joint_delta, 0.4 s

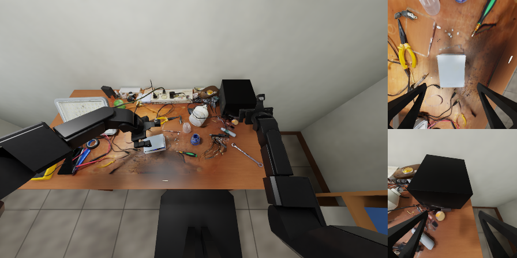R joints -6 7 -1 -87 0 1 35, 613 -268 165, 85 -9 -53, -2 -99 13, 99. L joints 37 -47 -63 81 37 -43 -50, 493 251 115, 6 -20 -98, -98 -21 -2, 99. Torso joints 0. Base. Camera 219 26 668, 50 0 -87, 0 -100 0

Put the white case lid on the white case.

done
